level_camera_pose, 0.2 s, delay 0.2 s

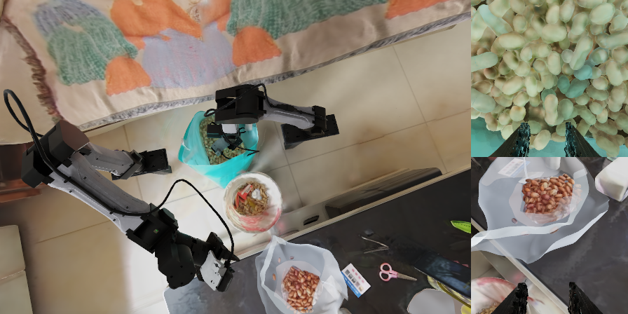R -6 619 -211, 78 47 -41, -47 0 -88, 30. L -26 1064 206, -5 100 -9, -67 3 74, 26. Camera 1168, 0 99 13, 100 0 0
R498655197578547459453500412030 L493766301495600491433503574026

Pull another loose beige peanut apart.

R498655197578547459453500412031 L493769302494600495434500575027
